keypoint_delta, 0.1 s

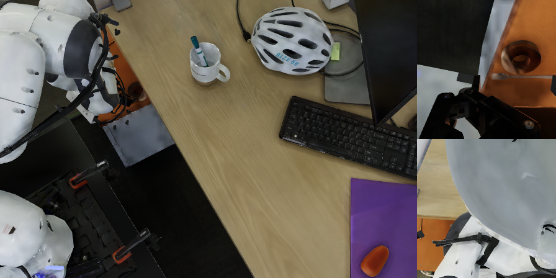R -277 1281 682, 39 88 27, -67 8 74, 88. Camera 1167, 0 93 37, 100 0 0

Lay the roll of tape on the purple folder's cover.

R502505506503499499498497506
